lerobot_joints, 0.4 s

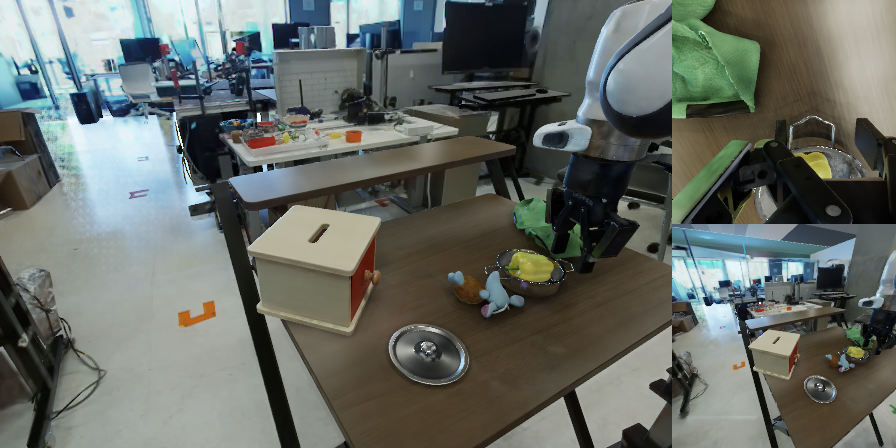R joints -9 43 4 -115 -8 157 -76, 582 -52 42, -1 -1 -100, -97 23 0, 55. Camera 264 457 356, 84 -30 -46, -35 -94 -2
{"j1.pos": -9.5, "j2.pos": 43.1, "j3.pos": 3.6, "j4.pos": -114.6, "j5.pos": -7.9, "j6.pos": 157.0, "j7.pos": -76.0, "grip.pos": 62}

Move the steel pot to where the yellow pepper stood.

{"j1.pos": -10.0, "j2.pos": 45.1, "j3.pos": 4.1, "j4.pos": -113.8, "j5.pos": -8.3, "j6.pos": 158.3, "j7.pos": -77.3, "grip.pos": 62}
